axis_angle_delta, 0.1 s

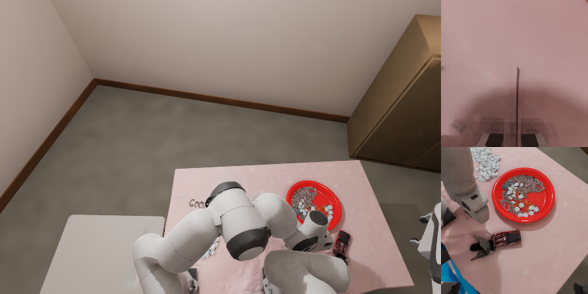R 113 -625 370, 21 24 -95, 74 -67 0, 78. L 114 -342 20, -26 -3 -97, 12 -99 0, 12. Camera -107 20 1199, 57 1 -82, -1 -100 -2

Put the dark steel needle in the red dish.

right position: 0.0 0.0 0.0
left position: 0.0 -0.1 -0.6; rotation: 0.15 -0.84 -0.52 1.0; gripper: 1.4
